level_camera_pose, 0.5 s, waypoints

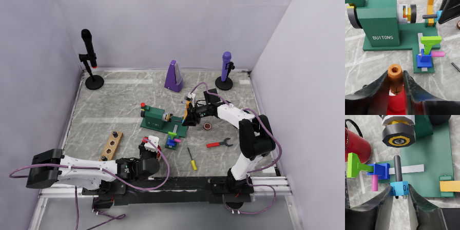R 93 870 471, -87 50 2, 26 42 87, 25. L -62 824 329, 23 24 94, 97 4 -25, 22. Camera 978, 3 86 51, 100 -3 0
R523717368413550502526542587025 L485706332523524594597504475022

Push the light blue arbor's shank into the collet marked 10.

R520716370411546501522542588000 L485706332523524594597504475000
